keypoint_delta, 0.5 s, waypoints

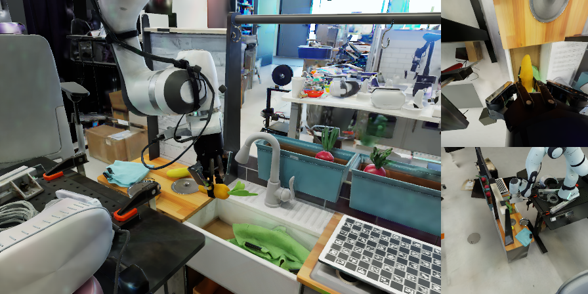R -13 408 657, 13 99 -10, 65 -1 76, 27. Camera 497, 0 40 92, 100 0 0

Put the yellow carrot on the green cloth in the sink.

R513590515520500525485499485
